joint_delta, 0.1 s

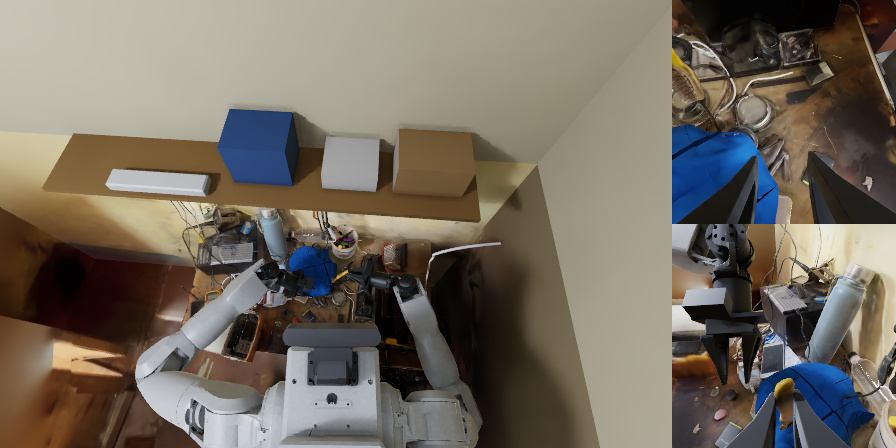R joints 7 -26 10 121 -14 -26 55, 437 -40 332, 28 93 -22, 96 -29 -3, 10. L joints 19 53 -43 -112 7 16 67, 400 104 213, -16 -67 -73, -96 27 -3, 31. Camera 56 -22 1477, 45 2 -89, 1 -100 -2

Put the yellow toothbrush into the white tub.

R447488511492518440503490 L500532482474453521501501
